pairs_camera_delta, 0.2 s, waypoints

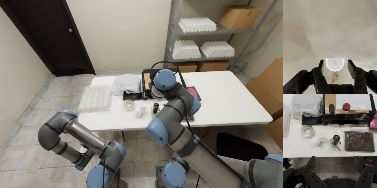R 90 19 712, 2 23 97, 100 -4 -1, 87. L -443 596 1267, 20 58 79, 44 67 -61, 56. Camera 982, -3 -66 -75

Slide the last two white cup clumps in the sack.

L: position x=+1 y=+20 z=+21 rotation rx=-0.1 ry=+0.3 rz=-0.5 grip=+1
